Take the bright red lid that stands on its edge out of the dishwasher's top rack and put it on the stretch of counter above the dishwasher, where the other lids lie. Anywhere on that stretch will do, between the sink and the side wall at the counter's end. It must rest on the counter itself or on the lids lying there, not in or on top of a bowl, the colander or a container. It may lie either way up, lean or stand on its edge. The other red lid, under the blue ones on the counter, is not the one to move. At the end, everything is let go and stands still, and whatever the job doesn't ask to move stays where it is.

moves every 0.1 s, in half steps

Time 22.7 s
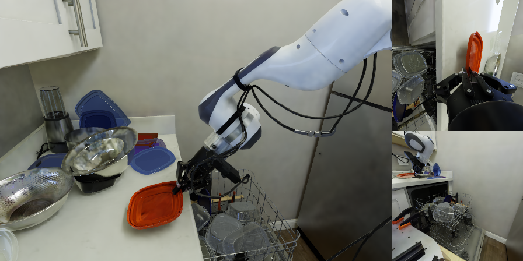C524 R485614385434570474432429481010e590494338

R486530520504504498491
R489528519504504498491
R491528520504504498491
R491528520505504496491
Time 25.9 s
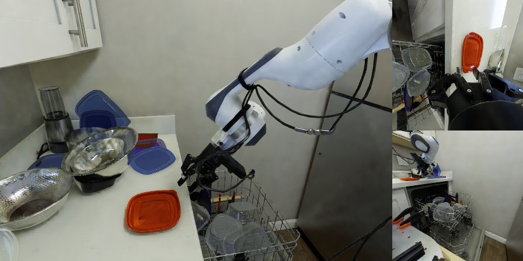C524 R492614395434572477431430481049e592494339

R589408502500498500540
R567430492498498499534
R544458484498498499526
R526482478498498499517
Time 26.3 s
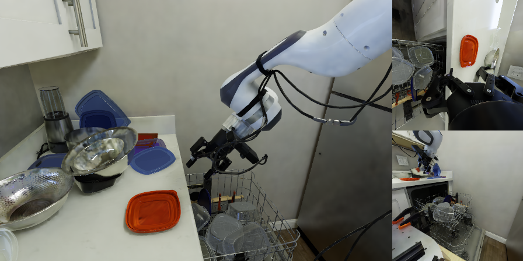C524 R500604397434572477431430481084e599490332

R517498478497498501509
R515502481
R514500483
R511496488
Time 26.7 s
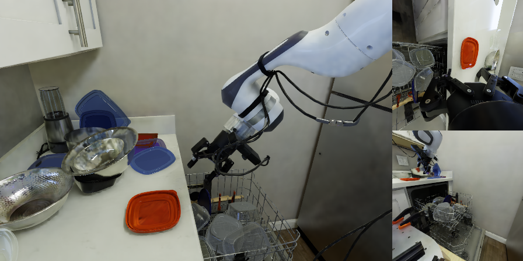C524 R501605395435572476430431481088e599490332

R508494493
R504494498
R499496497
hold
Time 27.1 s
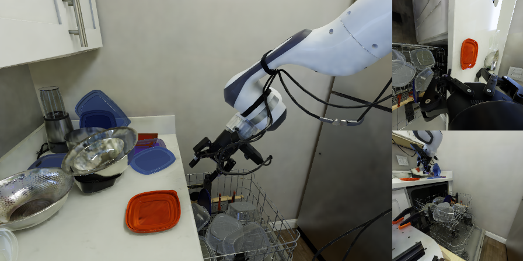C524 R503604395434572476431430481088e600489330

R496500500
R496502502
R498502503
R498502503
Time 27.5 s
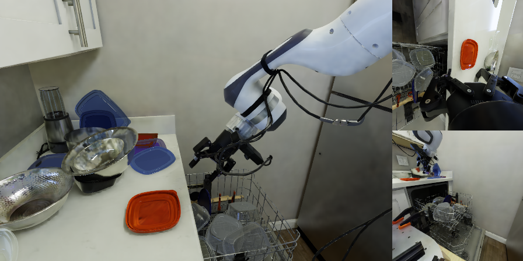C524 R502604395434571476431430481088e600489330

R496502502
hold
hold
hold
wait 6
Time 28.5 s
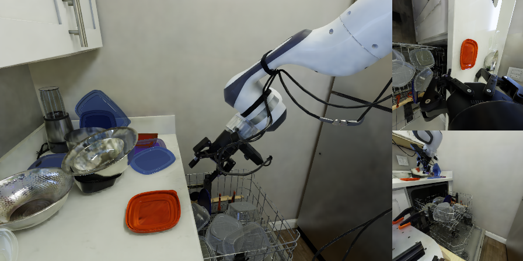C524 R502604394434571476431430481088e600489330

hold
hold
hold
hold
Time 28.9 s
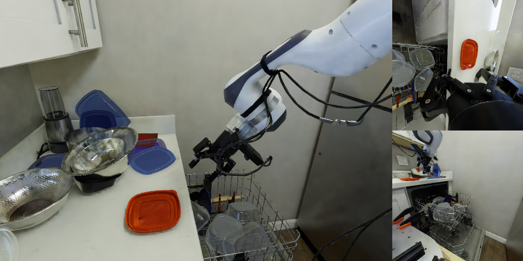C524 R502604394434571476431430481088e600489331

hold
hold
hold
hold
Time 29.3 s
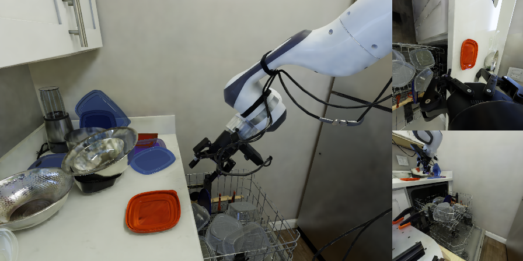C524 R502604394434571476431430481088e600489331

done
